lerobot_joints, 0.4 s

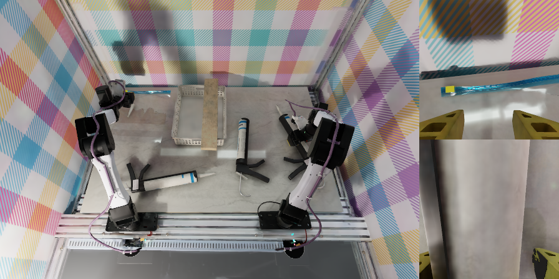R joints -23 115 76 -42 -8 -41, 370 -439 19, 17 7 -98, 32 -95 -1, 68. L joints 15 130 86 18 24 10, 610 404 105, 90 -16 -41, -18 -98 1, 38. Camera -189 -9 980, 51 0 -86, -1 -100 -1
{"right_j1.pos": -22.8, "right_j2.pos": 115.3, "right_j3.pos": 75.7, "right_j4.pos": -42.2, "right_j5.pos": -8.3, "right_j6.pos": -41.0, "right_grip.pos": 68, "left_j1.pos": 15.3, "left_j2.pos": 129.6, "left_j3.pos": 86.5, "left_j4.pos": 17.9, "left_j5.pos": 23.6, "left_j6.pos": 10.2, "left_grip.pos": 38}

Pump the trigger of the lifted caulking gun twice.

{"right_j1.pos": -21.9, "right_j2.pos": 115.6, "right_j3.pos": 74.1, "right_j4.pos": -40.2, "right_j5.pos": -8.5, "right_j6.pos": -39.7, "right_grip.pos": 6, "left_j1.pos": 15.3, "left_j2.pos": 129.6, "left_j3.pos": 86.5, "left_j4.pos": 17.9, "left_j5.pos": 23.6, "left_j6.pos": 10.2, "left_grip.pos": 38}
